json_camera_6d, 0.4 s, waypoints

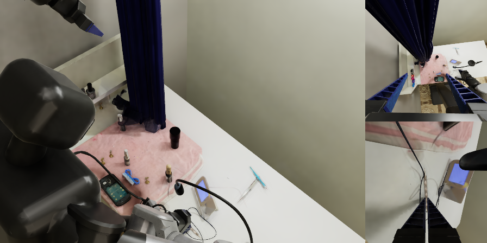R 17 322 1288, 37 17 91, 61 -78 -11, 7. L -235 -253 1080, 47 25 84, 59 63 -51, 103. Camera 1208, 0 -64 -77
{"right": {"position": [0.017, 0.322, 1.288], "rotation": [-0.696, -0.599, 0.395, 0.613, -0.783, -0.107], "gripper": 0.007}, "left": {"position": [-0.235, -0.253, 1.080], "rotation": [0.655, -0.740, -0.151, 0.587, 0.625, -0.514], "gripper": 0.103}}

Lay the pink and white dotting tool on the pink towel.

{"right": {"position": [0.008, 0.313, 1.247], "rotation": [-0.341, -0.793, 0.506, 0.882, -0.456, -0.120], "gripper": 0.000}, "left": {"position": [-0.235, -0.253, 1.080], "rotation": [0.655, -0.740, -0.151, 0.587, 0.625, -0.514], "gripper": 0.103}}
